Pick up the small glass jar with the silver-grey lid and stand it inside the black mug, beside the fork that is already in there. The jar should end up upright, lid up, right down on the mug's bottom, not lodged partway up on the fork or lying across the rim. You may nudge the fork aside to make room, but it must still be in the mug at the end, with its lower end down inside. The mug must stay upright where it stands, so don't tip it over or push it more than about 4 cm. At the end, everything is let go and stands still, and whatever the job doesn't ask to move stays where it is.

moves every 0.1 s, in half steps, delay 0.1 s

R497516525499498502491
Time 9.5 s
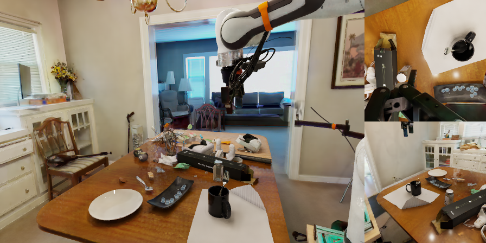C511 R550532438514599507442514420088e621464343

R494534550499498502491
R492548574498496504493
R492542565
R491544571498496504500
R487542576497494505500
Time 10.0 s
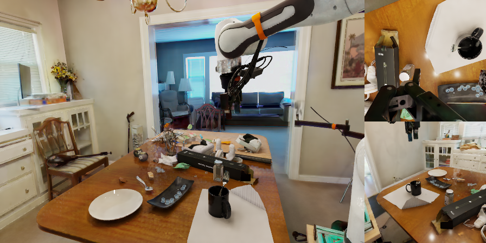C511 R550539445514599507442514420078e617464347

R485546584497494507500
R488534569497494505500
R487540571497494505500
R485542575497494505500
R483548583497494507500
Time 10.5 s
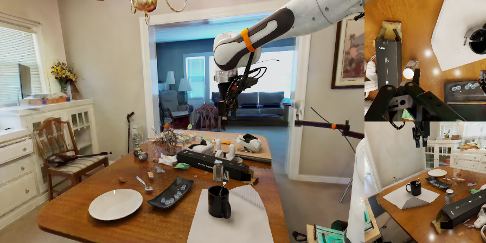C511 R549547456512599506443512419078e610464354

R488538569497496505500
R489544572497496505500
R485548575497494505500
R484554581497494505500
R488542569497494505500
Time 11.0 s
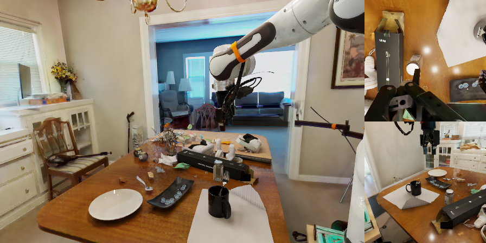C511 R547557467509600504444509418078e602465362

R489548570499494506500
R486552573499494506500
R488560578499494506500
R489546566500494504500
R489552566498494504500
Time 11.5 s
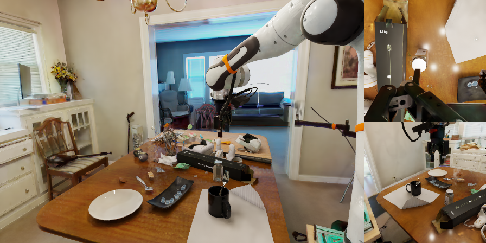C511 R546567477507600503445506417078e593469370

R487558567499494506500
R487568571499494506500
R490554559500494504500
R491560558500494504500
R488566554499494506500
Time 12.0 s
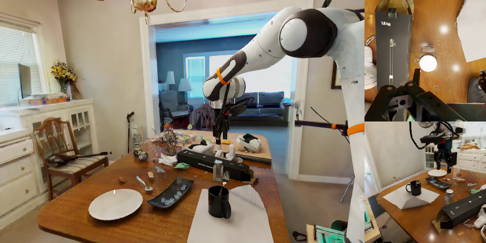C511 R546579486505600502446504416078e586474379

R487572556498494508500
R489560548499494506500
R488556541499494506500
R487548532499494506500
R485542526499494506500
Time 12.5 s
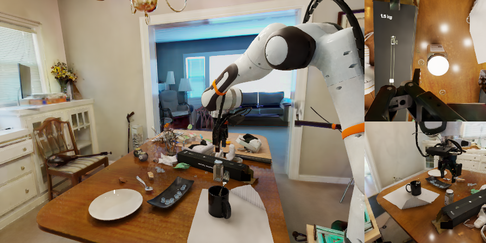C511 R546591492504600500448502415078e581480386

R487536523502496505500
R488530521502496505500
R489524519502496505500
R490520517501496507500
R492518518501496507500
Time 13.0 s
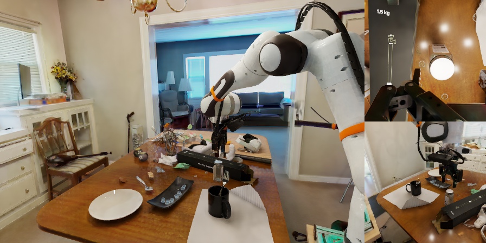C511 R545598493503600500448501414078e579483390

R492518516501496507500
R492518516501496507500
R491514515500496504500
R489508515500496504500
R489502515502496505500
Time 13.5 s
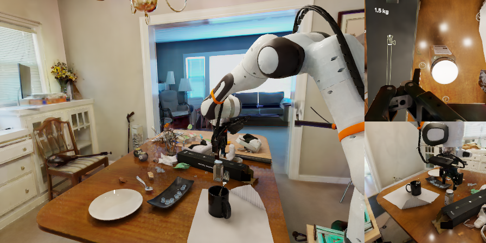C511 R545601494502600499449501414078e578484391

R490500513502496505500
R490498511502496505500
R490498511502498505500
R493500510
R497500507
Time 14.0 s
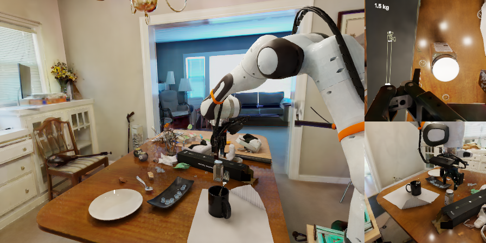C511 R544601495501600500450500414078e578485392

R498502504
hold
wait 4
R499520497
R497538496
R497550496
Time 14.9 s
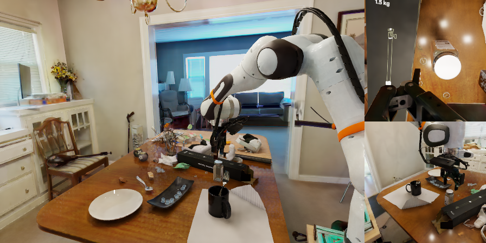C511 R544602496500600500450500414078e578485392

R500542496
R503536495
R503528495
R503524495
R503522495
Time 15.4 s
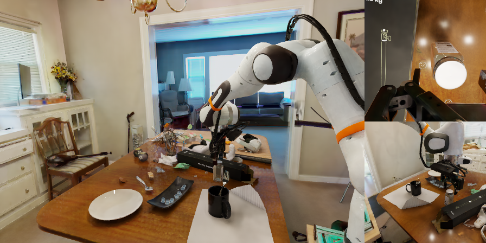C511 R543609496500600500450500414078e576488395

R503522495
R503520495
R503520493
R503518493
R503512493
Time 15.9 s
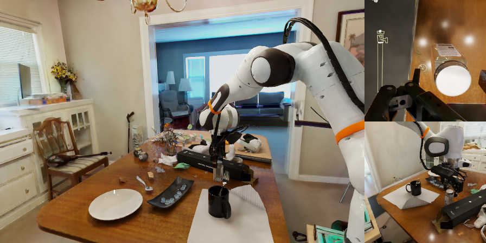C511 R543613496500600500450500414078e575490396

R503506493
R503502493
R503500493
R503500493
R503500493
R503498495
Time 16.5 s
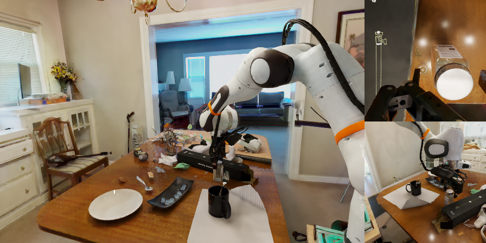C511 R543615496500600500450500414078e575490396

R501496494
R500496496
R500494496
R500494496
R501494498
R501496498
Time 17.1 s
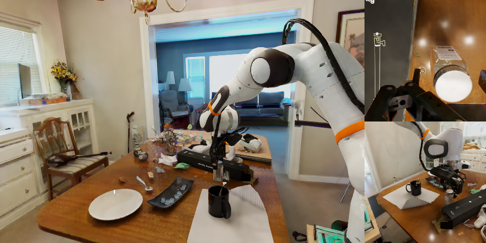C511 R543615495500600500450500414078e575490396

hold
hold
hold
hold
R500500500500498500460
R500500500500500500460
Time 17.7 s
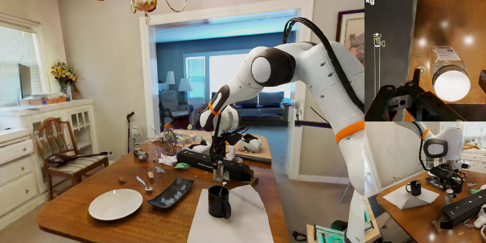C511 R543614495500600500450500414077e576490396

R500500500500500500460
R500500500500500500460
R500500500500500500460
R500500500500500500460
R499500502500500500460
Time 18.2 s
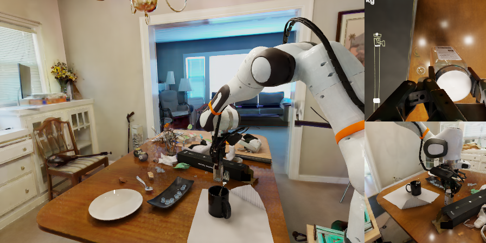C511 R543614495500600500450500413044e576490396

R499500502500500500460
R499500502500500500460
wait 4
R496458494500484500490
R493414486500470500490
R486380465498458499490
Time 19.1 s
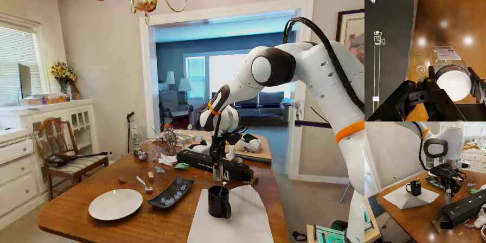C511 R543613495500600501453500412044e576489395

R482362439497452496490
R477370408497450496490
R473388384497450496490
R476420376498454495490
R482444379496458494490
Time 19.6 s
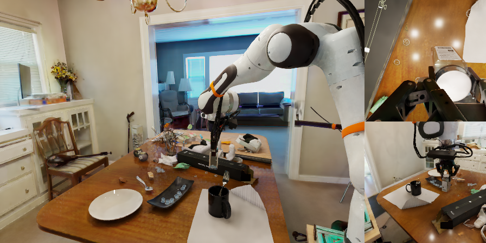C511 R535591486498600501481501402044e583478385

R489460387496462494490
R493470393498464495490
R494476395499466493490
R493476397501466494490
R493480397500466496490
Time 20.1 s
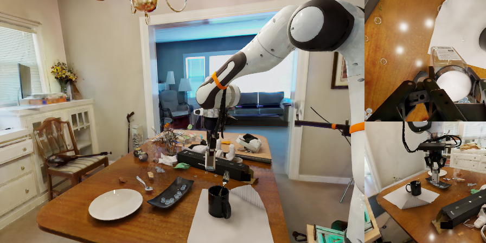C511 R529585466498600500505500400044e589471373

R495484398500466496490
R497488402502466496490
R504494402502466496490
R507498404504466497490
R510500412504468500490
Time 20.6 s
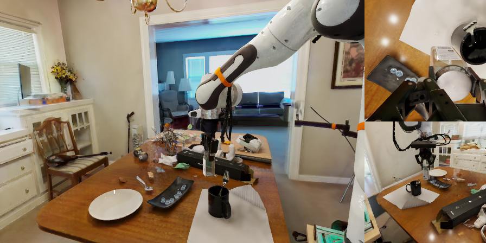C511 R526584447500600498526498404044e594467364

R513500435504476500490
R523500451504480500490
R531502466504482500490
R532504473504484500490
R530502479504486500490
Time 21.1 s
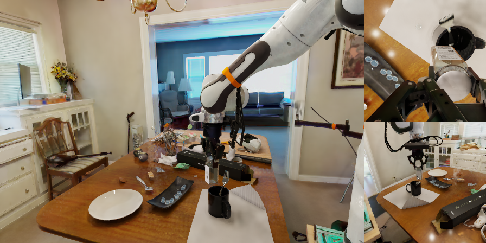C511 R528585435500600498541498409044e600465358

R525500483504488500490
R521498488504490500490
R520498490504492500490
R518498491504492500490
R517498492504492500490
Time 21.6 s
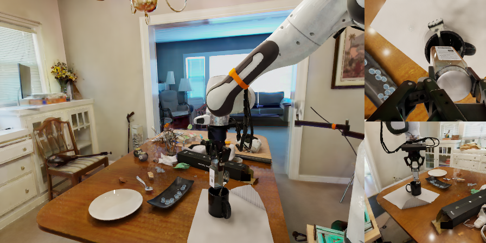C511 R532586431500600498547498412044e603464355

R514498493504492500490
R510496498504494500490
R507494503
R504494506
R503492508
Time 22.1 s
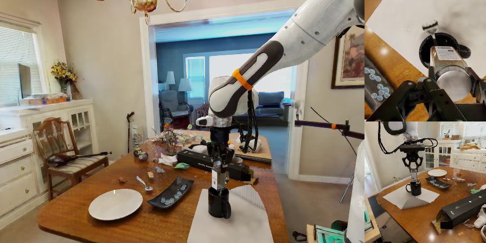C511 R533587429500600498550498413044e604464354

R503494508
R503494508
R502494505
R503496504
hold
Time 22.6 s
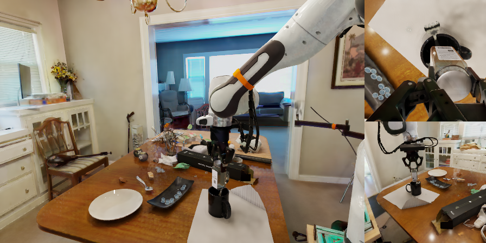C511 R534586430500600499551499414044e605464353

hold
hold
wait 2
R498506499
R496512498
R496516498
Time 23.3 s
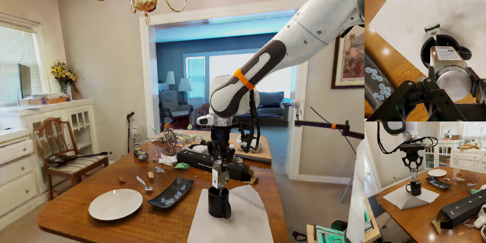C511 R534586430500600500551500414044e605464353

R496520500
R497522501
R496522503
R495526502
R492526503
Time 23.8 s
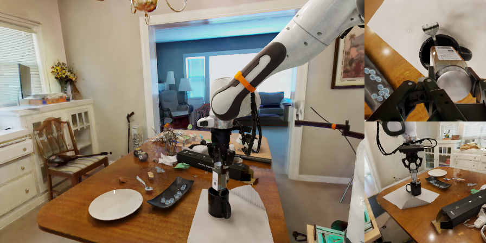C511 R534588429500600500551500414044e605464353

R492526503
R490526502
R489528499
R487528499
R489528499
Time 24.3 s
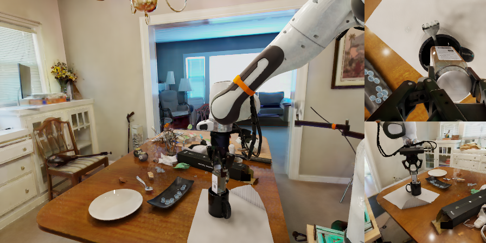C511 R533591429500600501551500414044e604464355

R488528501
R490526502
R492526503498520499490
R492526503498536499490
R492524503497548501490
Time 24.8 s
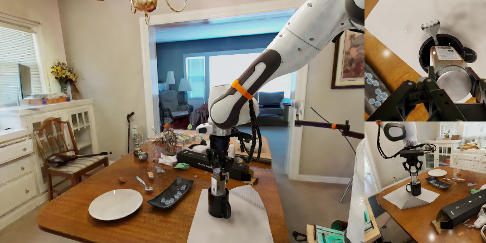C511 R533595428500600501547501412044e602464356

R492522503497554501490
R492520503497556501490
R494520504498558499490
R495522502498558499490
R495522502498558499490
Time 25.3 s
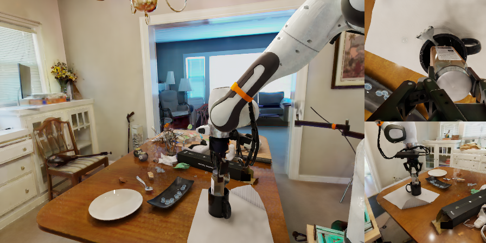C511 R532596429500600501516501401044e601464357

R496522503498558499490
R497522505498558499490
R499524506498558499490
R499528506496558498490
R499530506496540498490
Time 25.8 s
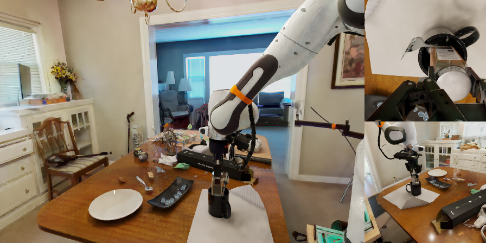C511 R532598429499600501480501402044e600465358

R497532505497524496490
R497530505499512497490
R498530504498508499490
R498530504
R500528504
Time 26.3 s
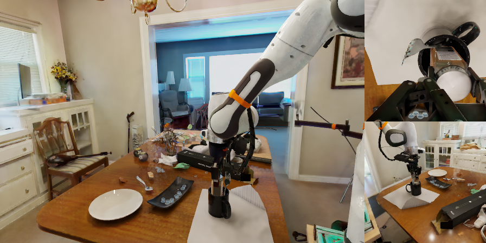C511 R532602429499600501467501406044e597465359

R499528502
R499530502
R499528502
R499530502
R499532502
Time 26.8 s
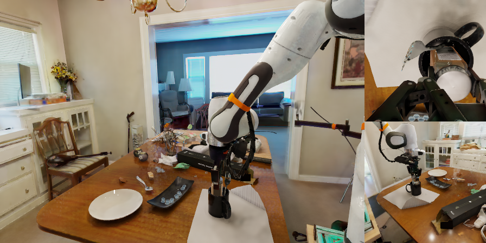C511 R532604429499600502467501406044e596466361

R500528500
R500528500
R498526499
R498526499
R498524499
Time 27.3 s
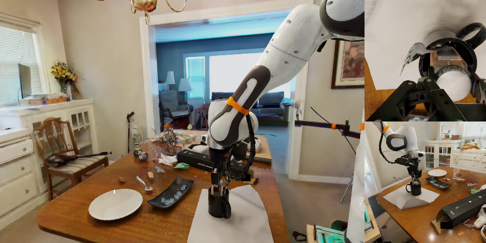C511 R532607430500600502467502406044e594466362

R498520499
R499518497
R499516497
R499514497
R499514497
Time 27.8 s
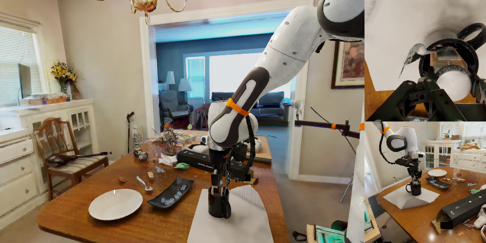C511 R532608430500600502467502406044e593467363

R498514499
R499510502
R498504504
R496500505
R496496505
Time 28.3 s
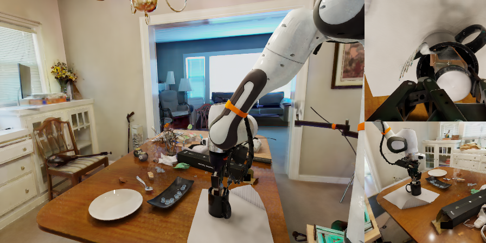C511 R533610429500600500465500406044e592467364

R496496505
R496496503
hold
hold
hold
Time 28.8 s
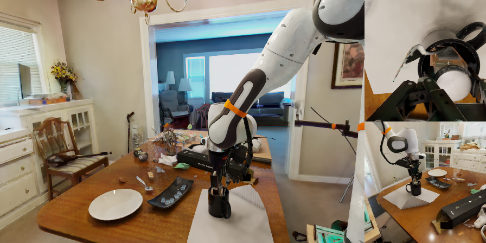C511 R532610430499600500465500406044e592467364

hold
hold
R503498499499500497514
R503494499
R503486499
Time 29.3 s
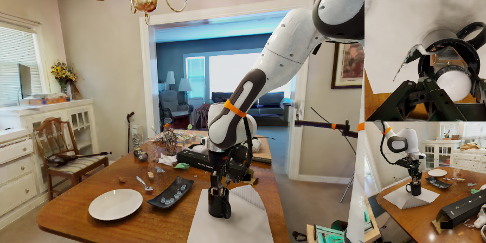C511 R532610430499600500466500406047e592467364

R504478497499500497496
R504460495499500497490
R507442494501500498492
R507408494
R510380493
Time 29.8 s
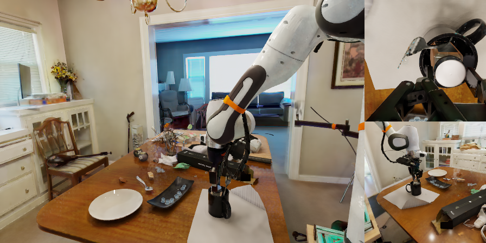C511 R531605430500600499466499406048e594466362

R512354493
R515338492
R519378493
R519426493
R520474494
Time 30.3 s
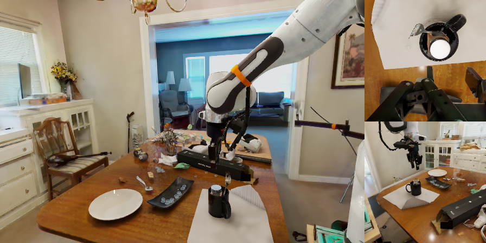C511 R529581430498600499467498406048e605464353

R520500496501504494500
R519508498501504494500
R519508498501504494500
R515506500503504495500
R512504499
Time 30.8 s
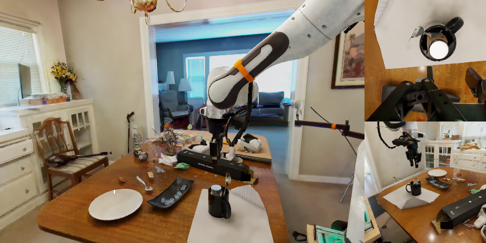C511 R531579430499600499467499406048e607463351

R505502498
hold
hold
hold
hold
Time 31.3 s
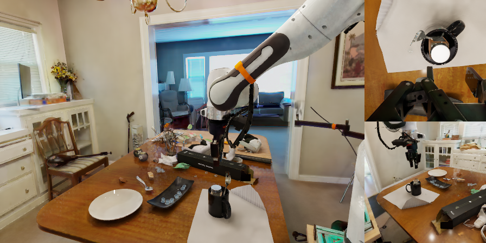C511 R532580430501600500466500406048e607463351

hold
hold
hold
hold
hold
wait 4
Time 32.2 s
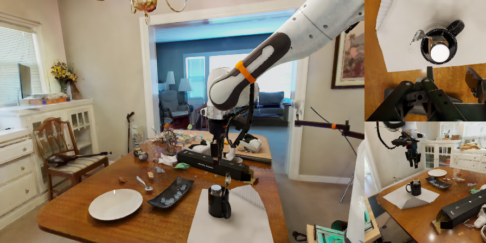C511 R532580429500600500466500406048e608463350

hold
hold
hold
hold
hold
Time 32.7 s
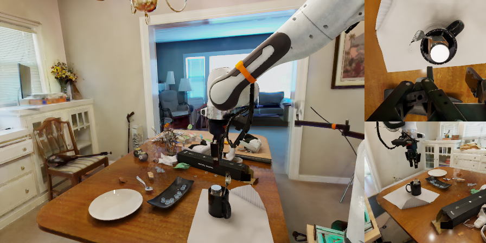C511 R532580429501600500466500406048e608463350

hold
hold
hold
hold
hold
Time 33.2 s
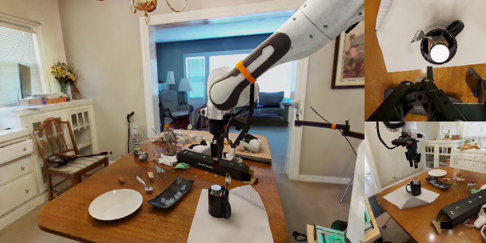C511 R532580429501600500466500406048e608463350

done
